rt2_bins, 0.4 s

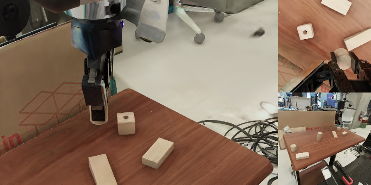R 639 -80 95, 0 1 -100, -67 74 1, 29. Camera 159 295 508, 61 -58 -54, -69 -72 0

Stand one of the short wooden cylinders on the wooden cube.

0 138 95 118 128 128 128 202
